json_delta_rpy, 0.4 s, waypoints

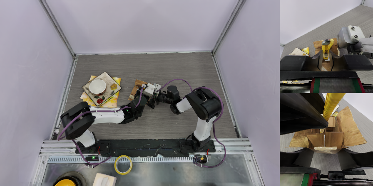R 305 -25 57, 36 91 -22, 93 -35 8, 80. L 300 -1 154, 95 -27 -18, -31 -90 -30, 23. Camera -178 -1 944, 50 3 -86, -1 -100 -3

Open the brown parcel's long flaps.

{"right": {"rotation": {"roll": 0.0, "pitch": -0.1, "yaw": 0.0}, "grip": 0.46}, "left": {"position": {"x": -0.8, "y": 1.8, "z": -3.0}, "rotation": {"roll": 0.7, "pitch": 0.5, "yaw": 0.6}, "grip": 0.00}}
